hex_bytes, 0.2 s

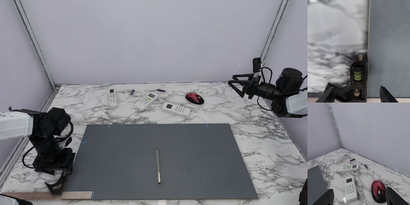R 314 445 651, -82 -1 57, 56 19 81, 68. L -326 611 355, 0 100 -2, 100 0 0, 57. Camera 656, -1 65 76, 100 1 0

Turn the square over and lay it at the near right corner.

800800800800800800485805803850800800800629
